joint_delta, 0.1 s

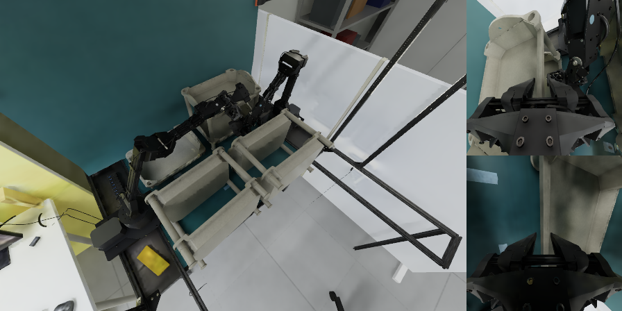R joints -3 -6 55 -50 37 34, 103 -197 51, 46 24 -86, 88 -1 47, 32. L joints 4 34 -38 22 48 8, 104 -196 251, 32 -70 -64, -88 2 -47, 34. Camera -451 275 867, 43 -36 -83, -63 -77 0

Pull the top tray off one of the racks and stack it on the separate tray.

R502501502497499504468 L501502501500498500466
